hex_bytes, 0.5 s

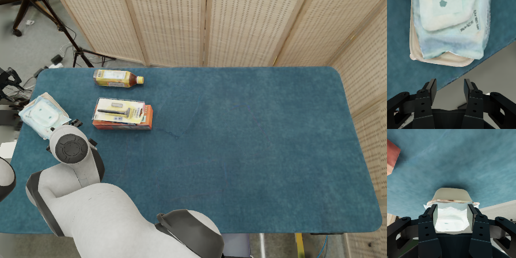R -473 740 282, -55 73 40, -59 0 -81, 42. L -696 734 445, 0 100 2, -58 1 -81, 40. Camera 852, 0 93 37, 100 0 0

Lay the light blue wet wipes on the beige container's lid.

done
